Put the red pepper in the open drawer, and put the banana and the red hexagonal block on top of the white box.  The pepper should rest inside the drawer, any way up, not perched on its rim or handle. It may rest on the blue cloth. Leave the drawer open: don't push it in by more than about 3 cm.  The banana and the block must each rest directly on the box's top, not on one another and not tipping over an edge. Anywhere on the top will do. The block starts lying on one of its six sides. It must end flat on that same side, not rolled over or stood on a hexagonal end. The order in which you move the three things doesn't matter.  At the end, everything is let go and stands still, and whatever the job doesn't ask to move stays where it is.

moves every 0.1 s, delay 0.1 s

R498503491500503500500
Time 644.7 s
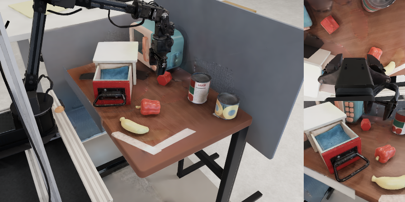C536 R505600432495600502468496595056

R496505484500504499500
R495508473499507498500
R496508469499510497500
R497508472499509498500
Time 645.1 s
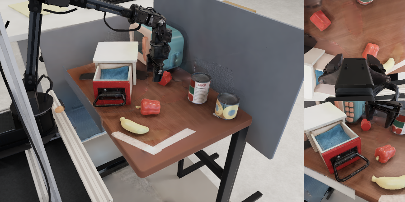C536 R502603426495600502474497596056

R498508477499509498500
R498509481499509498500
R499508484498507498500
R500506487499506498500
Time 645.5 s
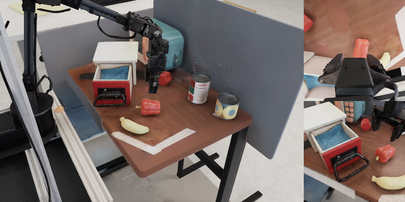C536 R501607417496600501486498599056

R500503492499504498500
R501504495499504498500
R502506497499503498500
R502507497499503498500
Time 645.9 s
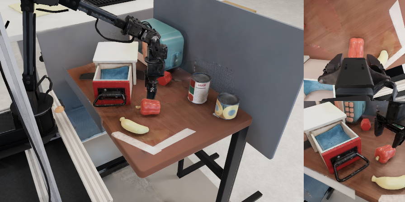C536 R500609414497600501492499600056

R501507497499503498500
R501508497499503499500
R501506498
R502503499
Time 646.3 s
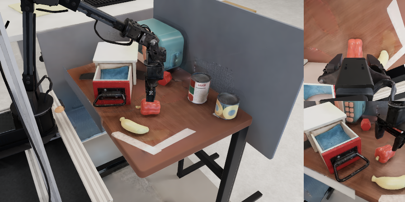C536 R500611413499600501496499600056

R502503500
R502503500
R502502500
R502502500
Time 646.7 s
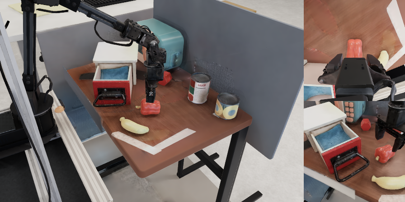C536 R500611413499600500497500600056

hold
hold
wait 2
R500510501
R500518502
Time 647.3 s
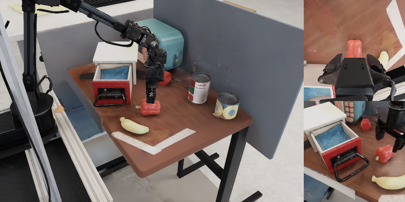C536 R501612413500600500497500600056

R498516502500500500500
R497514502
R498513501
R497512501
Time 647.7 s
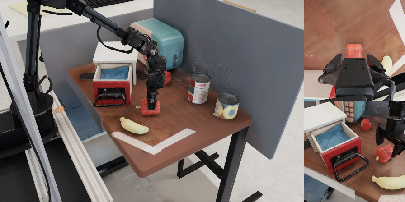C536 R501618413502600500498500600056

R497510501
R498509501
R498509501
R498508501
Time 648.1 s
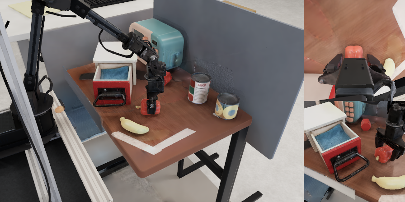C536 R501621412501600500498500600056

R498508501
R499505501
R498503500
R498501501
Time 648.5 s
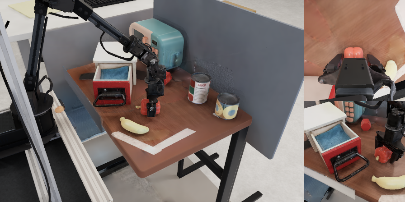C536 R501624412501600500498500600056

hold
hold
hold
R499500500500500501460
R499501500500500501460
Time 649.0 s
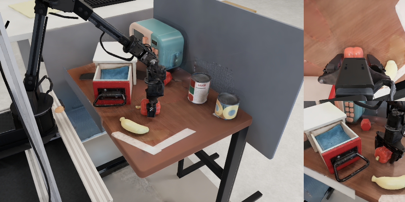C536 R501624412501600500498500600050

R500500501500499501460
R500500500500500501460
R500500500500500500460
R500500500500500500460
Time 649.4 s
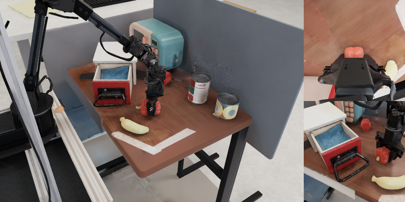C536 R501624412501600500498500600042

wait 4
R500487500
R500474500500501500490
R498457503500506499490
R498442506501510497490
R491442511501509497490
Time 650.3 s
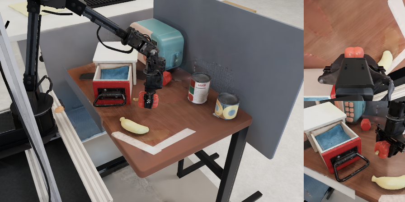C536 R499614412497600499505501600042

R485446517500509497490
R480460521500508497490
R478472524501508497490
R478481520500506499490
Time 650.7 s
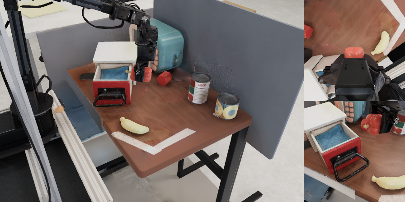C536 R493596418499600500522500598042

R475489521500508499490
R471496523500512499490
R475498521500508499490
R476503520500509499490
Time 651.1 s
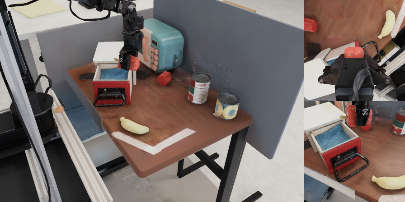C536 R484593426499600500538500593042

R474508521500513499490
R481507516500507499490
R484510515500508499490
R483516515500515498490
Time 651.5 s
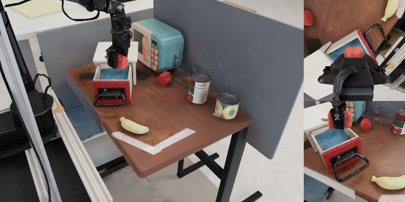C536 R476596433498600500554501584042

R485523511499512499490
R491523507500507499490
R495522503500506500490
R497512501499503500490
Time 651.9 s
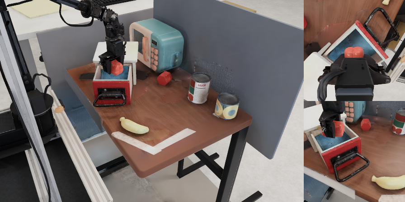C536 R471604437500600501568500573042

R499510501
R500511501
R499512500
R499509500
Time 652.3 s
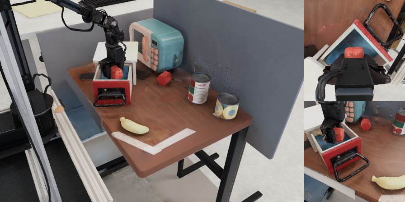C536 R471609437499600500570500572042

R499508500
R500508500
R500508500
R500508500
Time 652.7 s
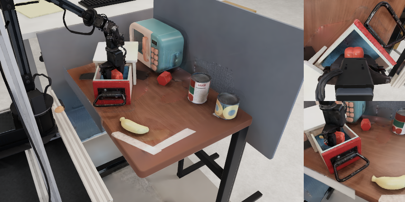C536 R471612437499600500570500572042

R500504500
hold
hold
hold
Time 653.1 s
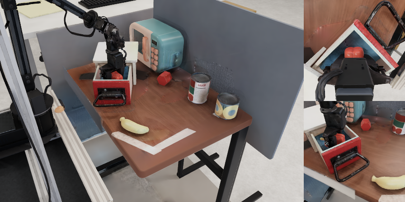C536 R471613437499600500570501572042

hold
hold
hold
hold
